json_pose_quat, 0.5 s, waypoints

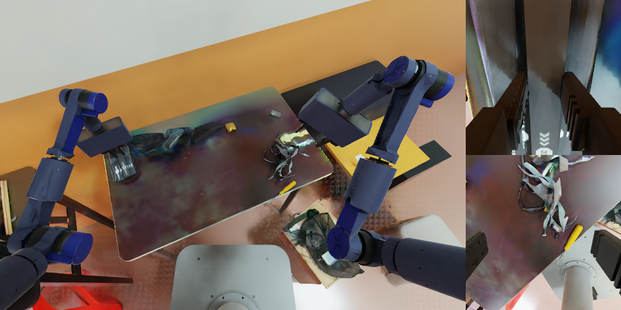R 507 -225 211, 16 25 -95, -48 -82 -30, 67. L 549 425 39, 0 0 -100, 49 -87 0, 19. Base. Head 0 60. Camera 135 -1 751, 50 0 -87, 0 -100 0
{"right": {"position": [0.507, -0.225, 0.211], "rotation": [0.145, -0.954, 0.259, -0.046], "gripper": 0.067}, "left": {"position": [0.549, 0.425, 0.039], "rotation": [0.001, 0.967, 0.255, -0.002], "gripper": 0.019}, "base": [0.000, 0.000, 0.000], "head": [0.000, 1.048]}

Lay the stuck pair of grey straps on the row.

{"left": {"position": [0.550, 0.424, 0.035], "rotation": [0.000, 0.967, 0.254, -0.001], "gripper": 0.006}}
